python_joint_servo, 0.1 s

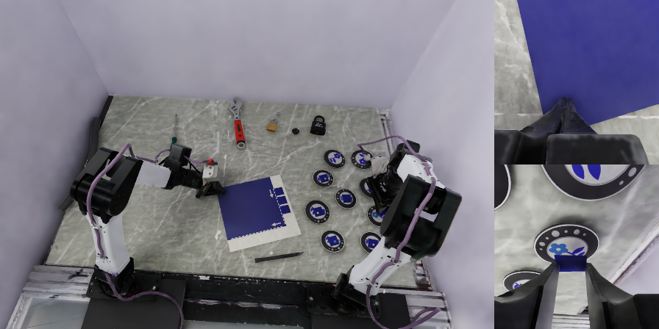R joints -24 104 68 -49 0 -42, 280 -453 47, 9 -4 -100, 31 -95 6, 28. L joints -18 114 50 10 60 50, 319 61 20, 2 -92 -40, -100 -2 0, 0. Camera -133 -42 920, 53 3 -85, 6 -100 1
right.servo_j([-0.414, 1.818, 1.191, -0.853, 0.001, -0.729])
right.gripper.move(0.028)
left.servo_j([-0.309, 1.984, 0.869, 0.167, 1.045, 0.876])
left.gripper.move(0.000)

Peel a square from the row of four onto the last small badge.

right.servo_j([-0.419, 1.812, 1.190, -0.871, 0.013, -0.742])
right.gripper.move(0.000)
left.servo_j([-0.303, 2.001, 0.859, 0.109, 0.977, 0.881])
